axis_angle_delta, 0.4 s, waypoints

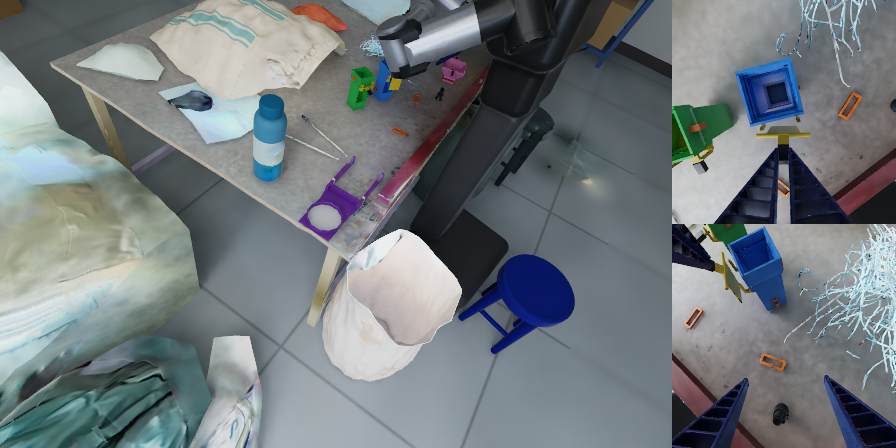R 281 -122 157, 30 48 -82, 75 -65 -10, 78. L 306 54 159, 26 -15 -95, -52 -85 0, 11. Camera -246 1158 868, 29 -51 -81, -72 -67 17

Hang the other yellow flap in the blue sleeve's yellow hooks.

right position: -1.0 1.7 -1.6; rotation: -0.35 -0.61 0.71 8.4; gripper: 7.8
left position: 0.0 0.0 -0.1; rotation: 0.87 -0.10 0.49 0.3; gripper: 0.0
